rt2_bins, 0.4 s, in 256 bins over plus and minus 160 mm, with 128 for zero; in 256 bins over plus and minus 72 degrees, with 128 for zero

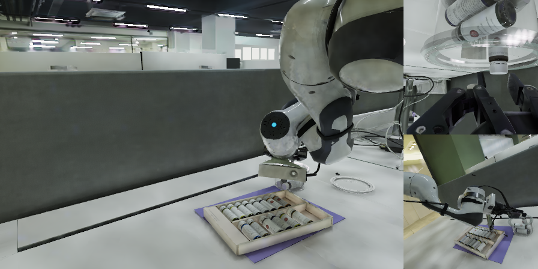R 710 -246 94, 43 -74 -52, 86 50 0, 29. Camera 150 503 393, 80 -55 -23, -57 -82 -2

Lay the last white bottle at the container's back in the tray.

0 128 128 128 128 128 128 163
